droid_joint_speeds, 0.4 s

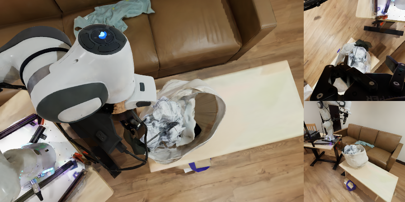R joints -6 -14 -8 -114 -19 89 -19, 399 -193 453, -26 -23 -94, -16 97 -20, 88. Camera 445 -265 1080, 10 11 -99, 73 -68 0

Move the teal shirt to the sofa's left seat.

[0.04, -0.02, 0.04, -0.16, 0.07, 0.14, 0.09, 0.35]
